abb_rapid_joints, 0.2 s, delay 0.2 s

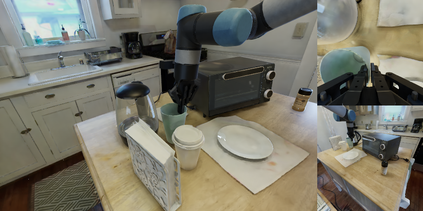R joints -184 -65 92 -116 -83 -4, 635 123 133, -1 13 -99, 0 -99 -13, 5. Camera 310 470 400, 71 -53 -47, -63 -78 -6
MoveAbsJ [-183.9,-65.2,91.8,-115.5,-82.7,-4.2], vmax, fine, tool0;
g_MoveTo 4.8;

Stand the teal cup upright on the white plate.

MoveAbsJ [-184.2,-65.8,91.6,-115.4,-82.7,-4.4], vmax, fine, tool0;
g_MoveTo 0.0;
